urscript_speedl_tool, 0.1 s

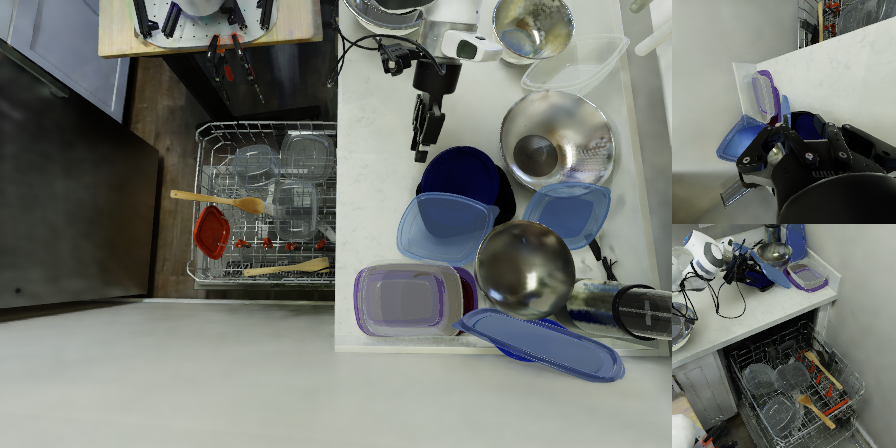R 165 594 238, -8 69 -72, 5 72 69, 49. Camera 752, 0 99 15, 100 0 0

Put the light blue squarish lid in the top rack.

speedl(in_tool([-0.064, -0.008, 0.034, 0.08, -0.08, 0.00]), a=5)
rq_move(110)
